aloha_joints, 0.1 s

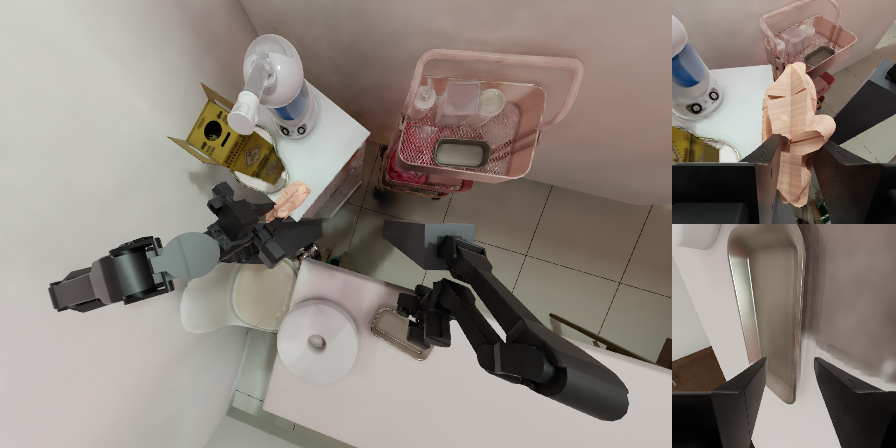R joints 160 107 5 57 -7 95, -265 -233 50, -70 13 -70, 63 -34 -70, 41. L joints -74 36 47 -56 -18 -17, 106 133 314, 48 -56 -67, -76 -65 1, 18. Camera 91 -37 709, -4 11 -99, 0 -99 -11
[-1.283, 0.628, 0.815, -0.972, -0.306, -0.301, 0.21, 2.784, 1.871, 0.089, 0.997, -0.122, 1.665, 0.48]

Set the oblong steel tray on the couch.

[-1.292, 0.645, 0.816, -0.971, -0.312, -0.306, 0.00, 2.782, 1.817, 0.077, 0.948, -0.127, 1.666, 0.44]
